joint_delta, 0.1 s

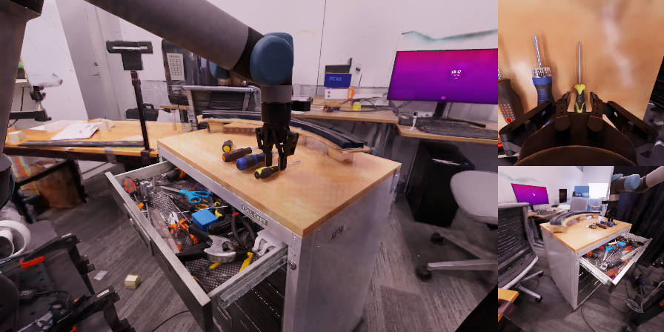R joints -197 -65 90 -113 -96 -16, 634 -75 33, -7 -9 -99, 0 -100 9, 41. Camera 201 -495 295, 58 71 -41, 77 -64 -1

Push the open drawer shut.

R500500499503501497501
